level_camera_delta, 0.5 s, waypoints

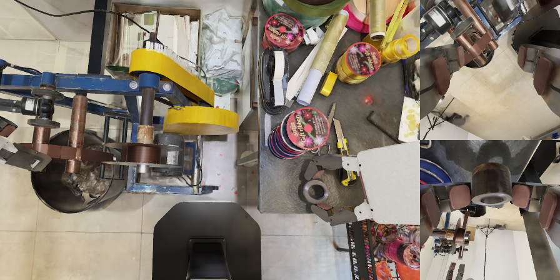R 280 776 -26, -52 85 -9, 18 0 -98, 38. L -407 678 78, 3 100 -8, 73 -8 -67, 102. Camera 838, 2 99 13, 100 -2 0

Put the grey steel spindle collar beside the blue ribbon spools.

R504515501500501500497 L503500500
